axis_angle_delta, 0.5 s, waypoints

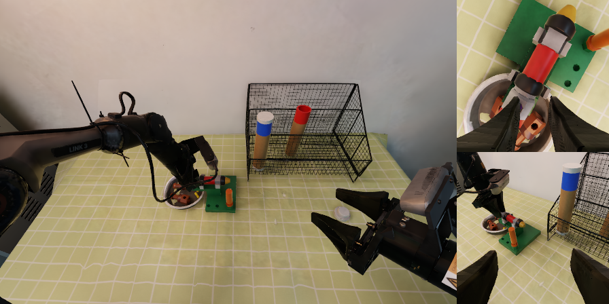R 181 -148 239, 72 59 -36, 62 -78 -4, 69. L 342 131 96, 12 -27 -96, -90 -43 1, 25. Camera 20 22 548, 69 2 -73, 1 -100 -2

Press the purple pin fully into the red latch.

right position: 0.0 0.0 0.0; gripper: 7.0
left position: -0.1 0.1 -0.1; rotation: -0.78 -0.61 0.13 4.1; gripper: 2.5
